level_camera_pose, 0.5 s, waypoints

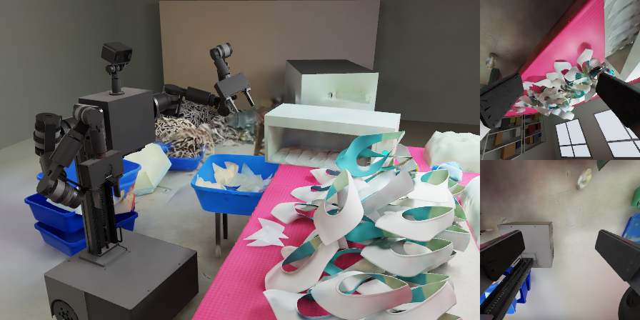R -472 647 1369, 5 100 1, -47 3 -88, 86. L 19 463 2022, 49 80 -36, 80 -25 54, 86. Base. Head 0 21. Camera 827, 0 34 94, 100 0 0
R382662592505600501453503412086 L505616756549580464580475554086 B500500500 E500500

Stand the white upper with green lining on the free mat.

B523490490
